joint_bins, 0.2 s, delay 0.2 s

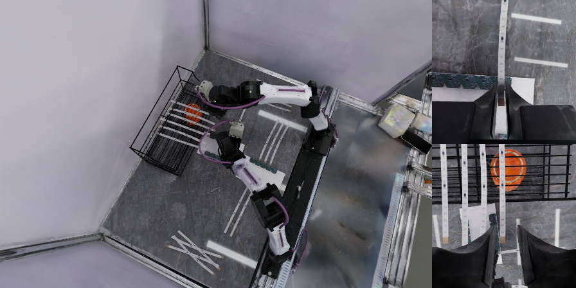R joints 25 125 129 -56 17 19, 502 -116 221, 67 -1 -74, -1 -100 1, 30. L joints -38 127 89 -12 32 30, 374 -83 50, 10 -76 -64, -99 -16 3, 8. Camera 305 291 1142, 12 -28 -95, -91 -42 1

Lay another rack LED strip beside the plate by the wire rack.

128 128 128 128 128 128 97 124 134 136 128 125 125 0
